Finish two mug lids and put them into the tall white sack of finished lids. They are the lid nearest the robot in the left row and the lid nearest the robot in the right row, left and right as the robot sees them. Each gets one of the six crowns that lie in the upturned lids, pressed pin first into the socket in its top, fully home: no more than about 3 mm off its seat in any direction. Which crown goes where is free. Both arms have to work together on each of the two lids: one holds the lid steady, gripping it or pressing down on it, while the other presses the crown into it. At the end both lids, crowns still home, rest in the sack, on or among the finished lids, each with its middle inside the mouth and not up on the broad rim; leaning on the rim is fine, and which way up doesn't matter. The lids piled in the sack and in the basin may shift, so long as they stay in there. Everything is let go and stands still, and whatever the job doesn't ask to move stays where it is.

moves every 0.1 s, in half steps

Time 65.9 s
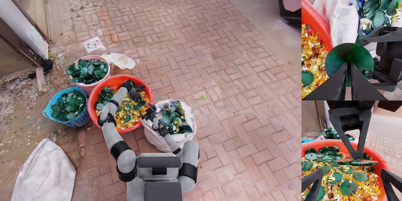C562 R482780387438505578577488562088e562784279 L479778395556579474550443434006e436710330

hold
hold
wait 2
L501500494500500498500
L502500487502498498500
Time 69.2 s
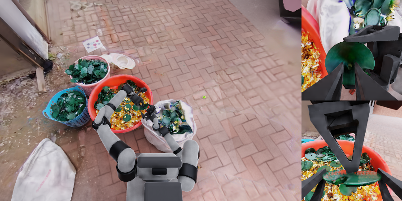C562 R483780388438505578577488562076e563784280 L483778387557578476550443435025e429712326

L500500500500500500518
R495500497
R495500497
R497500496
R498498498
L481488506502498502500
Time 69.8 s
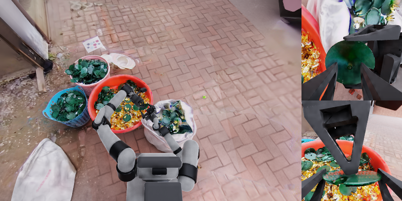C562 R483780388438505578577488562076e563784280 L483778387557578476550443435034e429711326

L459478512503498504500
L447498512504494509500
L443528512505490515500
L448554503503490518500
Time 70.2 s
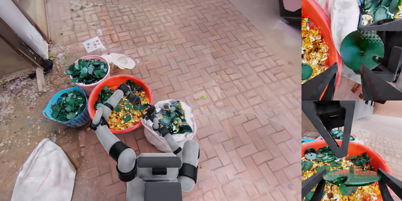C562 R483780388438505578577489562076e563784280 L476777390555581481555448435034e427710324

L451562497501490518500
L453564497501490518500
L453562497503490518500
L455560496503490518500
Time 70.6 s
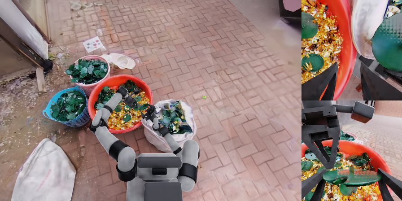C562 R483780388438505578577489562076e563784280 L465790390544589487566458438034e425714323

L457558496501490516500
L459556497503490516500
L457556500503490516500
L455558498503490516500
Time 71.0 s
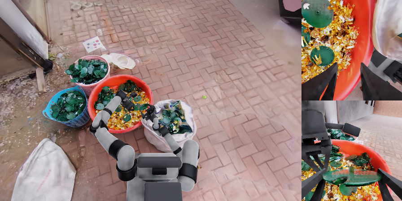C562 R483780388438505578577489562076e563784280 L459799390536593491573466440034e424719322

L455556500503490516500
L456556502503490518500
L454556502503490518500
L460556501505490515500
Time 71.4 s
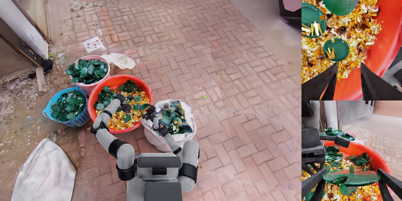C562 R483780388438505578577489562076e563784280 L448811390524597497581478446034e424724322

L462558501505490515500
L461556499503490514500
L467550500502492512500
L478534502504496509500
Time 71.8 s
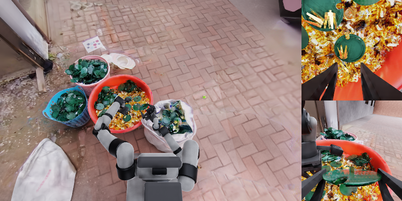C562 R483780388438505578577489563076e563784280 L441821390515599500586487450034e425730321

L488528502503498506500
L490528502501498504500
L490528502501496506500
L494518499
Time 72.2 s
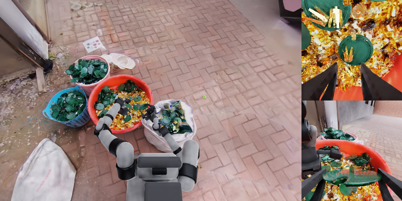C562 R483780388438505578577489563076e563784280 L440825391512599501587490452034e426732322

L500514500
L498514502
L498518502
L500516500
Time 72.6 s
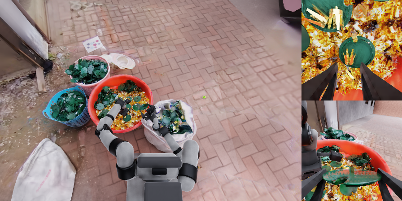C562 R483780388438505578577489563076e563784280 L440828391511599502587491452034e427734322

L500514500
L500514500
L500514500
L500510500
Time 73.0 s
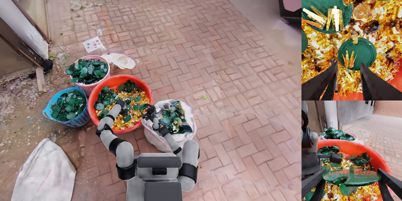C562 R483780388438505578577489563076e563784280 L440830391511599502587491452034e428735322

L500506500
hold
hold
hold
hold
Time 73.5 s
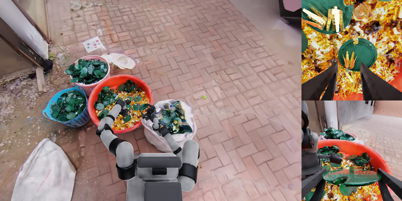C562 R483780388438505578577489563076e563784280 L440830391511599502587491452034e428735322

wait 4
L500512498498506500500
L501524496498510502500
L503530493498508502500
L508532497
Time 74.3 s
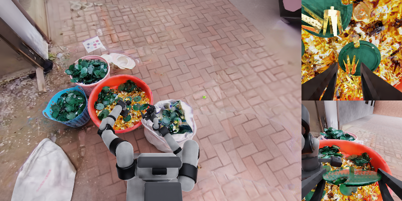C562 R483780388438505578577489563076e563784280 L440833391511599501585492449034e430736323

L505526495
L505516495
L504504499
L500500502
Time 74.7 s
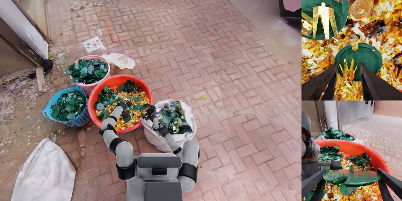C562 R483780388438505578577489563076e563784280 L440837390511599500585491448034e432738324

L498500502500500500475
L500500500500500500475
L500498500500500500487
L500498500500500500486
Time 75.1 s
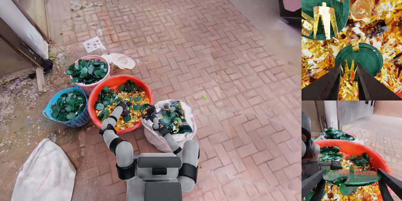C562 R483780388438505578577489563076e563784280 L440838390511599500585491448023e432738324

L500498500500500500486
hold
hold
L500476502
L498456500
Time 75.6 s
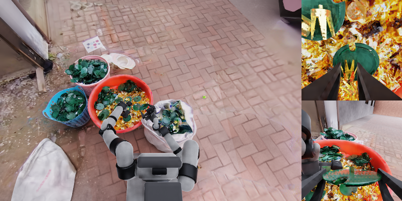C562 R483780388438505578577489563076e563784280 L441837390511599500585490448023e431738324

L494434503503498495490
L493422505508498490490
L503424506514496479490
L511430504517496472490
